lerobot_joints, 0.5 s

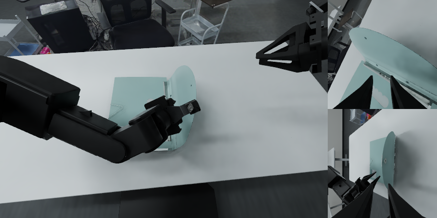R joints -27 39 7 -129 -80 -55 87, 486 -203 318, 37 68 -64, 5 -70 -71, 23. L joints 61 -25 -118 122 9 52 -61, 449 -8 161, 71 -44 -56, -71 -44 -55, 27. Torso joints 40. Base. Camera 217 26 547, 50 0 -86, 0 -100 0
{"right_j1.pos": -27.1, "right_j2.pos": 39.1, "right_j3.pos": 6.7, "right_j4.pos": -128.6, "right_j5.pos": -80.4, "right_j6.pos": -55.0, "right_j7.pos": 87.2, "right_grip.pos": 23, "left_j1.pos": 60.5, "left_j2.pos": -24.8, "left_j3.pos": -118.3, "left_j4.pos": 122.1, "left_j5.pos": 8.7, "left_j6.pos": 51.8, "left_j7.pos": -61.1, "left_grip.pos": 27, "t1.pos": 40.0, "forward.pos": 0.0, "left.pos": 0.0, "turn_left.pos": 0.0}

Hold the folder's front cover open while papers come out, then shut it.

{"right_j1.pos": -27.1, "right_j2.pos": 39.1, "right_j3.pos": 6.7, "right_j4.pos": -128.6, "right_j5.pos": -80.4, "right_j6.pos": -55.0, "right_j7.pos": 87.2, "right_grip.pos": 24, "left_j1.pos": 34.4, "left_j2.pos": -24.7, "left_j3.pos": -107.7, "left_j4.pos": 122.0, "left_j5.pos": -35.2, "left_j6.pos": 19.8, "left_j7.pos": -88.5, "left_grip.pos": 28, "t1.pos": 40.0, "forward.pos": 0.3, "left.pos": 0.0, "turn_left.pos": 0.0}
